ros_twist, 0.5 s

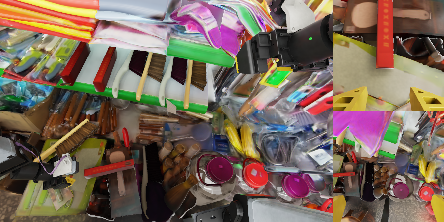R 270 -275 311, 48 1 -88, -2 -100 -3, 93. L 268 246 -200, 1 -59 -81, -100 -3 1, 43. Camera 49 16 537, 51 -23 -83, -22 -97 13

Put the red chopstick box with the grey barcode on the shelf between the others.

right_twist: {linear: {x: 0.000, y: 0.000, z: 0.000}, angular: {x: 0.00, y: 0.00, z: 0.00}}
right_gripper: {position: 0.093}
left_twist: {linear: {x: 0.012, y: -0.042, z: -0.032}, angular: {x: -0.28, y: -0.02, z: 0.00}}
left_gripper: {position: 0.060}
